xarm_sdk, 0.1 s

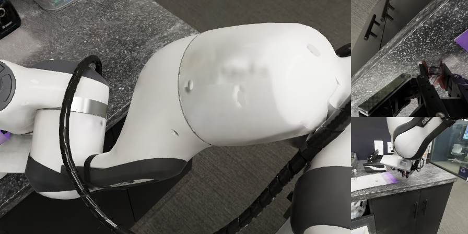R 781 194 54, 32 -23 -92, 67 74 5, 25. Camera 296 317 777, 38 -37 -85, -69 -73 0
arm.set_servo_cartesian([781.4, 194.0, 54.1, 177.0, 23.2, 136.7])
arm.set_gripper_position(239)

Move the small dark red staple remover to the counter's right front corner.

arm.set_servo_cartesian([789.5, 130.1, 56.0, 176.9, 23.4, 136.6])
arm.set_gripper_position(3)
